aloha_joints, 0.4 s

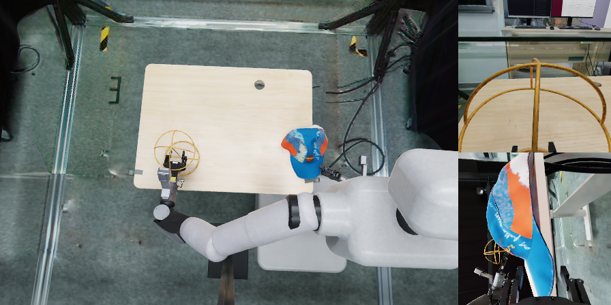R joints -12 17 -37 -47 74 15 57, 200 -9 9, 46 88 -15, -8 -13 -99, 53. L joints 29 47 2 -35 -74 -43 -56, 220 620 116, 95 -5 -32, -5 -100 1, 46. Camera -6 393 1330, 20 1 -98, 4 -100 0
[0.506, 0.827, 0.036, -0.604, -1.286, -0.744, -0.980, 0.65, -0.212, 0.301, -0.638, -0.826, 1.283, 0.258, 0.994, 0.76]

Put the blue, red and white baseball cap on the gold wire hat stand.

[0.506, 0.828, 0.036, -0.605, -1.286, -0.744, -0.979, 0.00, -0.209, 0.293, -0.640, -0.818, 1.281, 0.251, 0.992, 0.00]
